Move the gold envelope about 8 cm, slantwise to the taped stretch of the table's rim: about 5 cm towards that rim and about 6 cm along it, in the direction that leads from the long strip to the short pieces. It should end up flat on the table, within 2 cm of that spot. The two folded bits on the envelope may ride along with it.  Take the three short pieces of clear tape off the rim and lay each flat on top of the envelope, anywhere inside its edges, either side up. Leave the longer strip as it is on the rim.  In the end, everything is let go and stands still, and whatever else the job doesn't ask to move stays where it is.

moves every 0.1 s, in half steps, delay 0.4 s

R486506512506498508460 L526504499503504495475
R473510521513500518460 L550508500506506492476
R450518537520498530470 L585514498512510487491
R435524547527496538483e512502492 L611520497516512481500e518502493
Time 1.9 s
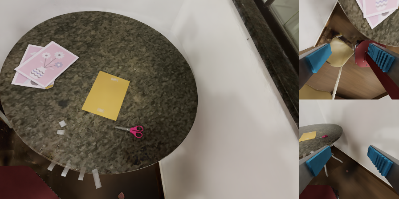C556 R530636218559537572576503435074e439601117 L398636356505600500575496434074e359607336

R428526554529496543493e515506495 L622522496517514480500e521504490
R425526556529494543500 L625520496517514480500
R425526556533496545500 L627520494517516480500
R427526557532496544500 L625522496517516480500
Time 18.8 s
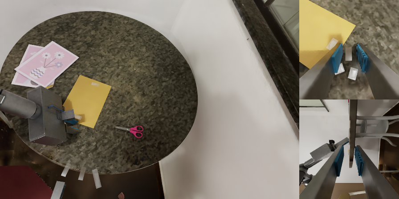C556 R480667269513501599500600499022e454626146 L483666313551584516530500405027e382617306

hold
L498500501
L497498500
hold
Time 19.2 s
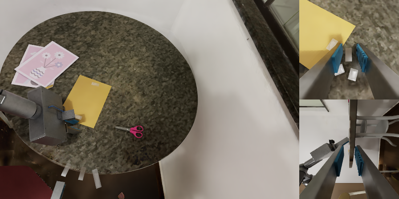C556 R480667269513501599500600499022e454626146 L484666313551584516530500405027e382617306

hold
hold
L500500500500500500482
L500502500500500500482
L500502500500500500494
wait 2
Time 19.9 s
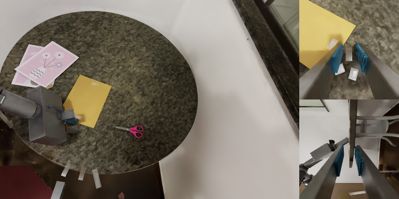C556 R480667269513501599500600499022e454626146 L483666313551584516530500405016e382617306

hold
L500504500
L500506500
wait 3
L499500498
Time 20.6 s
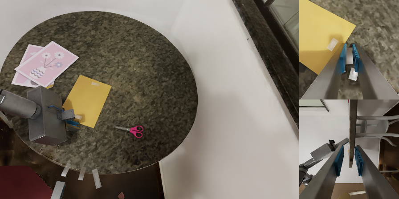C556 R480667269513501599500600499022e454626146 L484666313552584516530500404012e382617306

hold
hold
L500500500
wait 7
L501484504
L502468509
L501466510
L503468510
L502484506
L501494502
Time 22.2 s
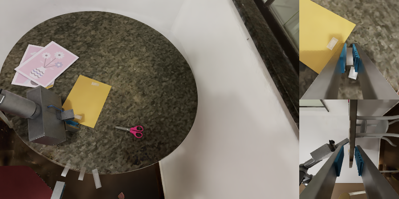C556 R480667269513501599500600499022e454626146 L483664314550585516530500405012e383617306

hold
hold
hold
L509498529
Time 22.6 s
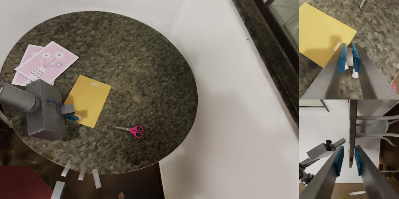C556 R480667269513501599500600499022e454626146 L483660315551585516530500405012e384615308

L517498554
L523496570
L526494580
L523498570
L517504554
L510512536e503476529
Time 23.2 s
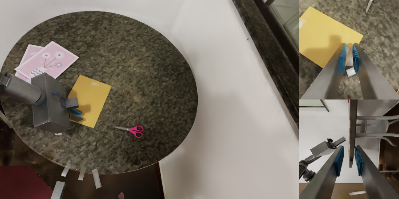C556 R480667269513501599500600499022e454626146 L486660324551585515530500404012e385612311

L508516525e501482526
L506522519
L506522513
L502512506
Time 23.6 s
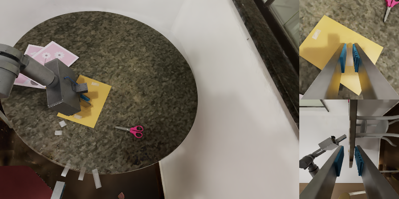C556 R480667269513501599500600499022e454626146 L490661336551585516530499405012e388607316

hold
hold
hold
R500500506 L500500500500500500514
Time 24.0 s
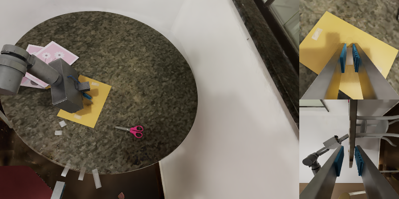C556 R480667269513501599500600499022e454626146 L491665339551585516530500405012e388605319

R499502511 L500500500500498500514
R502502514 L500472500500500500505
R502500514 L501446502
R500500513 L475438516
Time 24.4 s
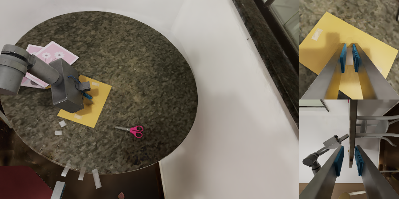C556 R480667270513500599501600500022e454626146 L491665339551585516530500405021e388605319

R501500510 L447442530
R501500510 L426452542500498503500e445504552
R501500510 L409462551e433502554
R502500509 L404466553
